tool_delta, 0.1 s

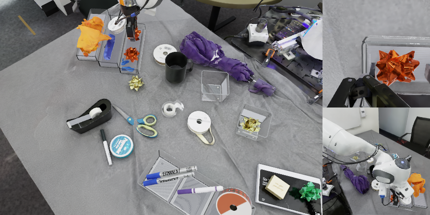R -117 745 747, 0 100 0, -7 0 -100, 76. Camera 777, 0 89 46, 100 0 0

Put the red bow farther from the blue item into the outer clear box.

R500496508501500500460
